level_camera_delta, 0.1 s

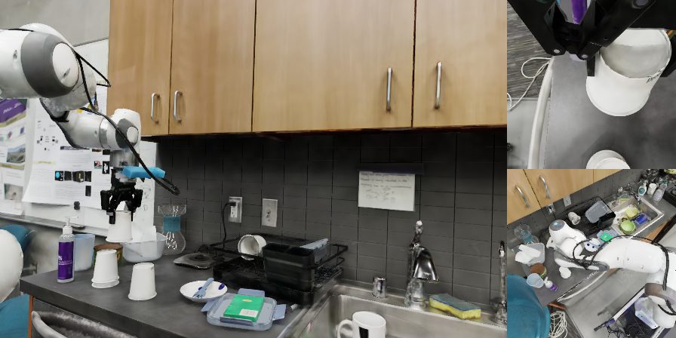R -412 169 1005, -3 100 2, 48 0 88, 63. Camera 381, 0 -1 100, 100 -3 0

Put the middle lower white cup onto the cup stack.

R480508510498500497499
